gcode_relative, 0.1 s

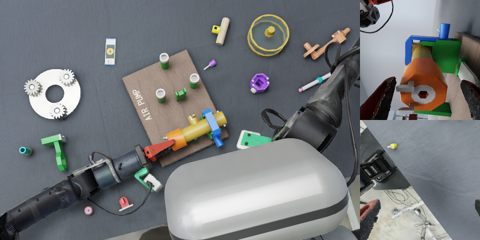R 170 -134 173, -11 9 -99, 80 -58 -14, 91. L 281 68 70, 16 -99 4, -4 -5 -100, 63. Camera 166 75 1037, 17 -5 -98, -26 -96 0

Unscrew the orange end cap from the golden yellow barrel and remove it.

T2 G91 G1 X0.3 Y-1.9 Z-0.4 A0.0 B0.0 C0.0 S62.8
